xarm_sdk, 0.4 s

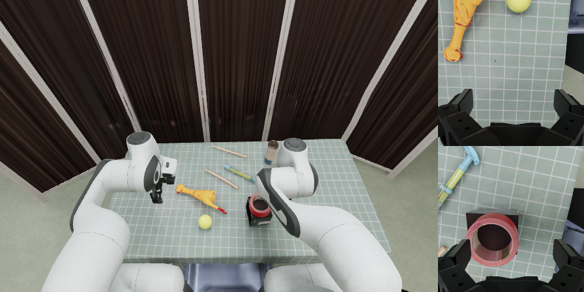R 333 -227 273, -1 -2 -100, -99 -16 1, 85. L 331 251 313, -1 1 -100, -100 -1 1, 85. Camera -116 -9 1147, 63 3 -77, 1 -100 -3
right.set_servo_cartesian([333.4, -226.8, 272.7, 179.4, -1.0, -80.5])
right.set_gripper_position(850)
left.set_servo_cartesian([330.6, 250.8, 312.6, 179.4, 0.4, -89.7])
left.set_gripper_position(849)

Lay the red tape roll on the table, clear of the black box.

right.set_servo_cartesian([319.0, -188.4, 203.2, 179.9, -0.1, -69.4])
